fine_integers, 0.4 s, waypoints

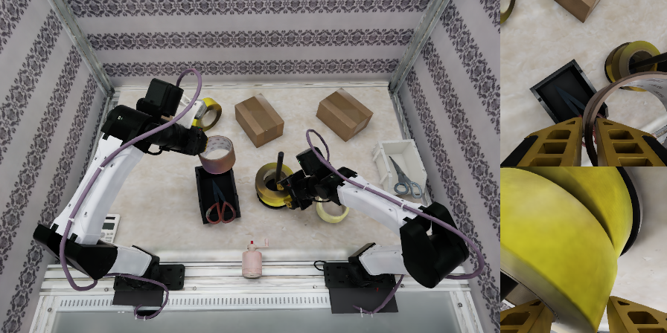R 225 -94 89, 21 52 -83, -77 -43 -47, 35. L 271 134 305, 37 -39 -84, -41 -88 24, 7. Camera -169 3 961, 49 1 -87, -1 -100 -1
22516,-9439,8919,-22554,11832,782,3475,27116,13424,30528,26849,-4995,6418,746

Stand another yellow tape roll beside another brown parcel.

22516,-9439,15919,-22648,11769,825,0,27123,13419,30614,26876,-4932,6367,0
